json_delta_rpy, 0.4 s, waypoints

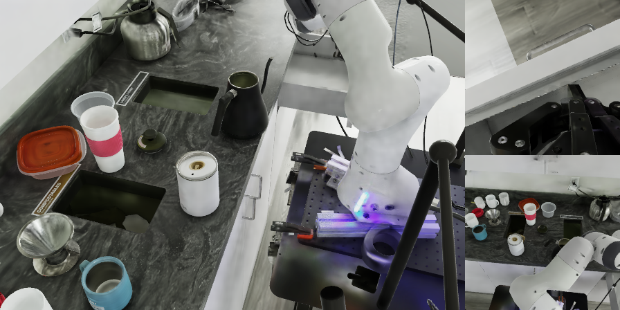R 99 -651 -80, -42 -2 -91, 37 91 -19, 0. Camera 121 816 830, 20 -68 -70, -96 -28 0

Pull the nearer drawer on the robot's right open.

{"arm": {"position": {"x": -3.5, "y": 3.2, "z": 1.8}, "rotation": {"roll": 0.4, "pitch": 0.4, "yaw": -0.1}}}
